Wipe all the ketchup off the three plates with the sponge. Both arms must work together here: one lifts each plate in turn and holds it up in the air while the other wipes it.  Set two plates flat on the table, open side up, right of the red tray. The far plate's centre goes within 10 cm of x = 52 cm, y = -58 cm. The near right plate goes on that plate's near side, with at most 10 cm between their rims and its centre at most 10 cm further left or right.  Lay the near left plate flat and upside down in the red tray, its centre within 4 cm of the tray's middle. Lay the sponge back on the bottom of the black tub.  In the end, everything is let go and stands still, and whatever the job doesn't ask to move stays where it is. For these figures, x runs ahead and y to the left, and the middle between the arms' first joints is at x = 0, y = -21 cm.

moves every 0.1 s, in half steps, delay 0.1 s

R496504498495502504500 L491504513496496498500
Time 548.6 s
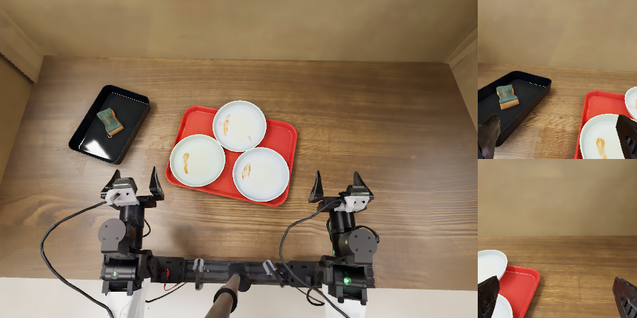C571 R560668299502504600600501497094 L430672300492509599600498508094

R492508498492504507500 L480510525490494497500
R487508495486508513492 L463522544480488494500
R488502493485514519492 L455524555477486492500
R495492493487518520500 L459512555480488491500
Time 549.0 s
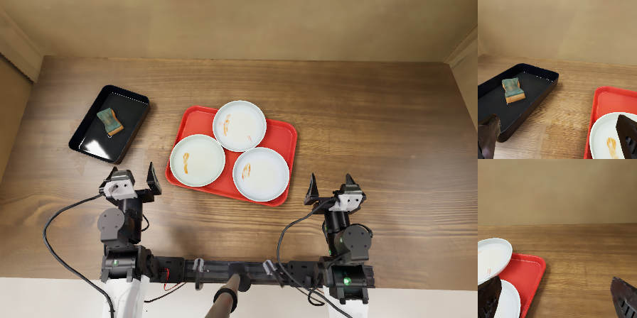C571 R556675299500514599600504499088 L425677305487518598599498514094

R504476493491524522493 L456492561485488490494
R504478493490526524493 L452476569490486490494
R502480492489526526500 L453478572491486491500
R501480494489526526494 L451480576490486493500
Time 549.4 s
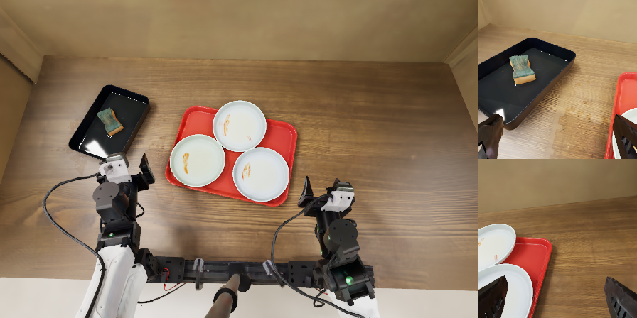C571 R552679297503528596599512493080 L418684314480536591597496523089

R500478496489526528494 L446480576490484493500
R497476496492526528500 L444478576490482493500
R495478497491524529493 L442484575489480492494
R492480498491524529493 L437490575486478492494
